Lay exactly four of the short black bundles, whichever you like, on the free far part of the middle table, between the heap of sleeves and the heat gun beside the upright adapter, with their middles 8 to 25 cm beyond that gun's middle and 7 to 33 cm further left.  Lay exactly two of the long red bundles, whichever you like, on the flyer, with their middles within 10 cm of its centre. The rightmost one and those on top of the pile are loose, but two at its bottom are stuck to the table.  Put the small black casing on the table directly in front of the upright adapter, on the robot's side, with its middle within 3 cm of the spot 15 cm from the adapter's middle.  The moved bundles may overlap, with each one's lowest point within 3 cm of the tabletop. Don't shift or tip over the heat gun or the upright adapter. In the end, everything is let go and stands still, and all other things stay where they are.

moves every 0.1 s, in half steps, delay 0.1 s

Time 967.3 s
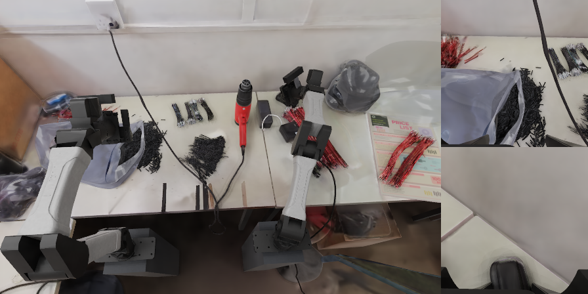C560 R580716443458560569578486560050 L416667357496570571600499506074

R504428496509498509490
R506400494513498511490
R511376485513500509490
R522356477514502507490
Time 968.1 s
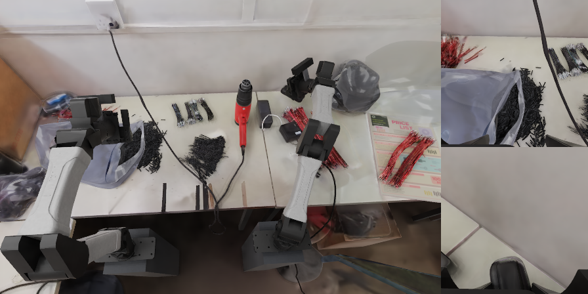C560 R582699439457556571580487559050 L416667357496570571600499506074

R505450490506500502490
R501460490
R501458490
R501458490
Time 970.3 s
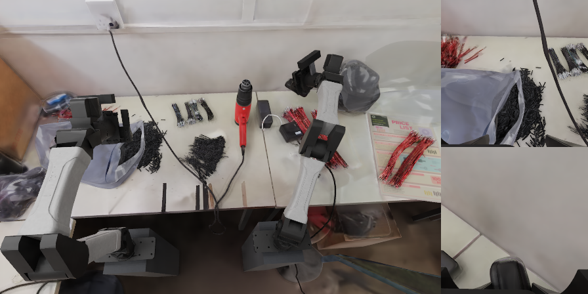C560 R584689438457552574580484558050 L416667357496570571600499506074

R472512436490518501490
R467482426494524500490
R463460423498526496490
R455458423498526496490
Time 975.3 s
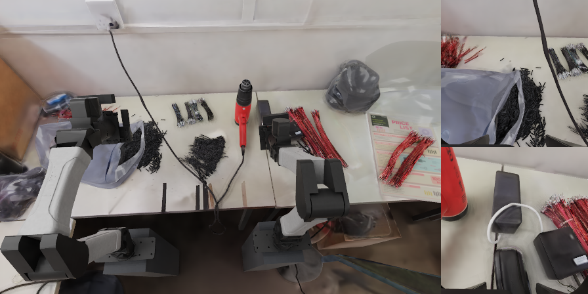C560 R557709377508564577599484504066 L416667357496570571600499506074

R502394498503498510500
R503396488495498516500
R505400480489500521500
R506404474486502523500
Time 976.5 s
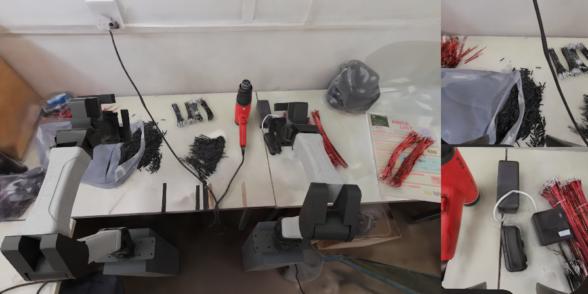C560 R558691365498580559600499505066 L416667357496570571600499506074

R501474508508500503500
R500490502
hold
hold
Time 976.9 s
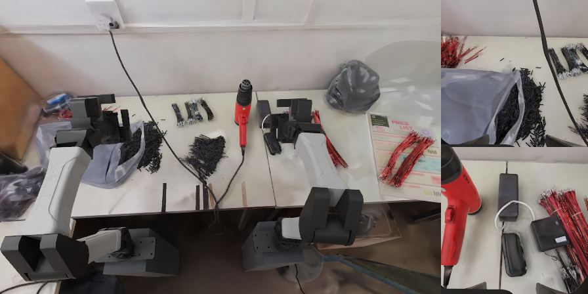C560 R558687366497578563600500505066 L416667357496570571600499506074

hold
hold
hold
hold
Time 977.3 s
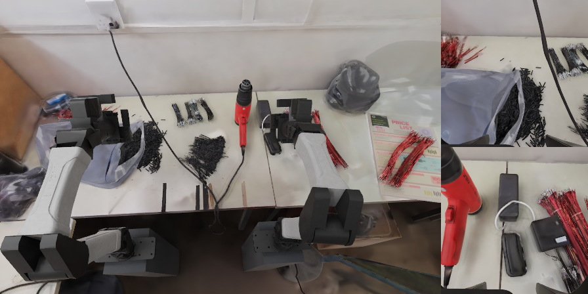C560 R558687366497578563600500505066 L416667357496570571600499506074

hold
hold
hold
hold
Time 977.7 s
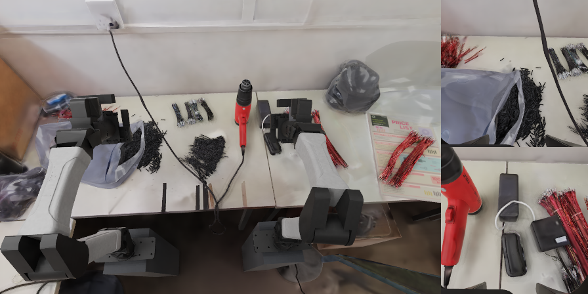C560 R558687366497578563600500505066 L416667357496570571600499506074

hold
hold
hold
hold
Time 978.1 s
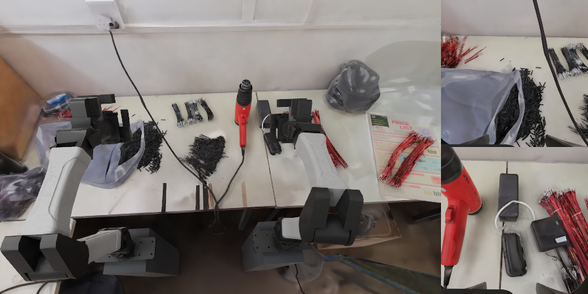C560 R558687366497578563600500505066 L416667357496570571600499506074

done
